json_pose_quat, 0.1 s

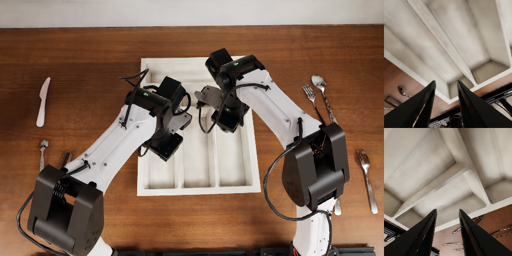R 358 -80 90, -5 -2 -100, 83 -56 -3, 41. L 282 99 99, -4 -3 -100, -59 -80 5, 41. Camera 30 35 886, 37 -2 -93, -2 -100 1
{"right": {"position": [0.358, -0.080, 0.090], "rotation": [0.003, -0.882, -0.471, 0.026], "gripper": 0.041}, "left": {"position": [0.282, 0.099, 0.099], "rotation": [0.022, 0.949, -0.314, -0.014], "gripper": 0.041}}

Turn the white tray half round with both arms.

{"right": {"position": [0.403, -0.039, 0.086], "rotation": [0.002, -0.760, -0.649, 0.014], "gripper": 0.042}, "left": {"position": [0.243, 0.075, 0.099], "rotation": [0.007, 0.995, -0.098, -0.011], "gripper": 0.042}}
